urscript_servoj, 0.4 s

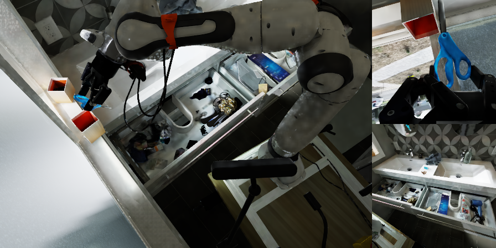R joints 13 3 38 -105 49 132 -61, 353 603 343, -15 75 -64, -98 -3 20, 62. Camera -138 545 972, 39 -23 -89, -50 -87 1
servoj([0.2355, 0.0471, 0.6579, -1.8327, 0.8484, 2.2995, -1.0611])
rq_move(74)

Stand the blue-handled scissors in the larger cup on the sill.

servoj([0.2476, 0.0290, 0.6690, -1.8564, 0.8517, 2.3486, -1.1086])
rq_move(189)
